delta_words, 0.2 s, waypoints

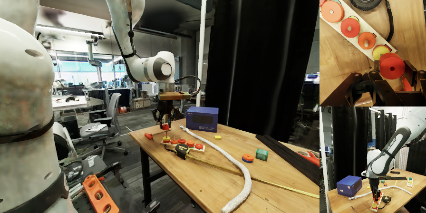R 21 228 604, -2 100 -3, -95 -2 -30, 36. Camera 327, -1 20 98, 100 3 0

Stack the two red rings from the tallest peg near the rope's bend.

R right 50 near 50 tipaway 0 close 36
